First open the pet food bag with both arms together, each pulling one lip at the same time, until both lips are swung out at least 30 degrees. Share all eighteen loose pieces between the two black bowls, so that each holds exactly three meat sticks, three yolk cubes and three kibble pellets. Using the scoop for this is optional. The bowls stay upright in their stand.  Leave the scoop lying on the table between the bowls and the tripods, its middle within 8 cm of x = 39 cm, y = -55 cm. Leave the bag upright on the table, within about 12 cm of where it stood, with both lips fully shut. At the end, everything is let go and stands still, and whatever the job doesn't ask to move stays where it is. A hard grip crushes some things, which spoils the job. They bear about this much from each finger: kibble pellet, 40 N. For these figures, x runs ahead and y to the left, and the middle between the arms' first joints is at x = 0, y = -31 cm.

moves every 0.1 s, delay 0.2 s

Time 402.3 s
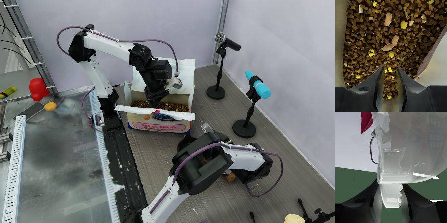C546 R538660374456515588420538454026 L485676428531595508524501403016

R500502500
R500502500
hold
R500502500
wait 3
R490498499501500491490 L502511500
R481495498501500483490 L504522501
R471491496502500475490 L504524501
R467485495503500469490 L506519500
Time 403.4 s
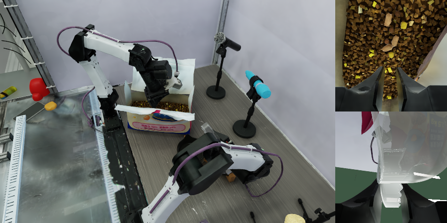C546 R537661374456515589420538454026 L485677429531595508524501403016

R470487495504500466490 L508511499
R473495496504500467490 L508508499
R477502494504500468490 L506506500
R479504493504501468490 L504505500
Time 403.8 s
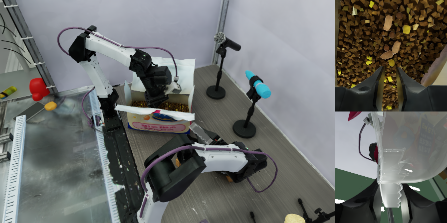C546 R528654371462521590432559457026 L485683429531595508524501403016

R479502491505501467490 L503504500
R479501490505501466490 L502504500
R480499490505501466490 L502504501
R481501491506501465490 L502504501
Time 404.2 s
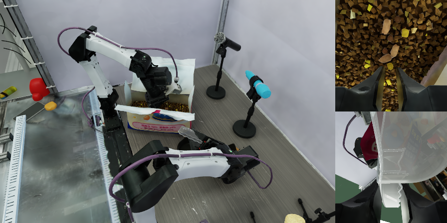C546 R521653368469526591448575460026 L486683428532594508524500403016

R481501492506501465490 L501503501500500501485
R481501494506501464490 L501502501500500501485
R482498498506501464490 L501500501500500500491
R482497501506501464490 L501500501500500500494
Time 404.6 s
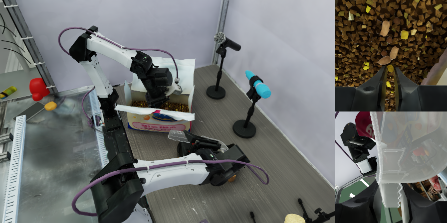C546 R514650365478528593469589466026 L486684428531595508523500403008

R479492508505504469490 L501496501500500500494
R476487513505506474490 L501491501500500500494
R480486515504507481490 L501489501
R479476525504511486490 L501475501
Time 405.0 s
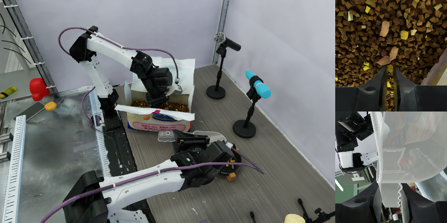C546 R506647364485528595495596471026 L486684428531595507523500403007

R479471534504514490490 L501462500
R478470538504515493490 L500465500
R486466537506517493490 L497477501
R498461536508520492490 L492492502501500503494
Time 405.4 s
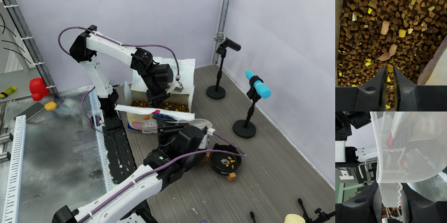C546 R491641370486528595506596473026 L487679428532594507523499403007

R507462529509519491490 L493495502
R503465530510517492490 L496494501
R499469532510517492490 L498494500
R490469537511515492490 L501494500
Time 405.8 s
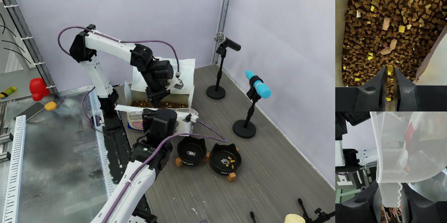C546 R483636379493530595507595470026 L486676428531595508523500403007

R495468531512514493490 L501497500
R499469532513515493490 L501498500
R498471534514515494490
R489474537515513494490
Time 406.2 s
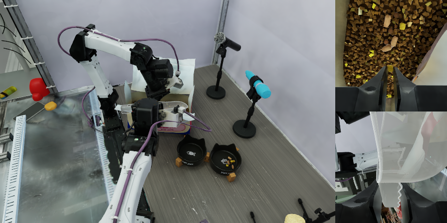C546 R475636387498532595509594468026 L486675428530595508523500403007

R492474532515511495490
R497471528515512496490
R501468525516512497490
R498467524516511498490
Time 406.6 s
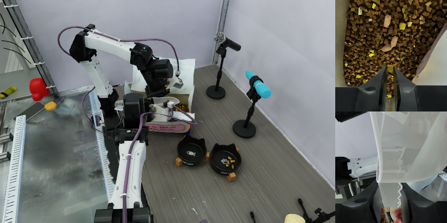C546 R468639395503532595512594468026 L486675428530595508523501403007

R498469521515509498490
R500469518514509499490
R502467515514508499490
R501467514514507499490
